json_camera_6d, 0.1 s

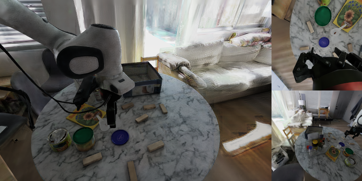R -88 115 547, -2 83 55, -7 -55 83, 89. Camera 566, 1 -82 -57
{"arm": {"position": [-0.088, 0.115, 0.547], "rotation": [-0.997, 0.022, -0.068, -0.069, -0.552, 0.831], "gripper": 0.089}}

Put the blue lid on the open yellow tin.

{"arm": {"position": [-0.063, 0.137, 0.578], "rotation": [-0.997, -0.047, 0.055, 0.072, -0.567, 0.820], "gripper": 0.089}}
